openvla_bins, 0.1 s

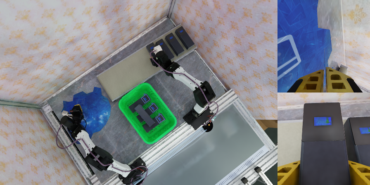R 121 -252 1359, -30 -51 81, 88 -47 3, 56. L -422 94 1372, -10 -73 68, -8 -67 -74, 1. Camera 1424, 0 -13 -99

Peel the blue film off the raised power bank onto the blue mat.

128 128 127 128 128 128 39 128 128 128 128 128 128 0
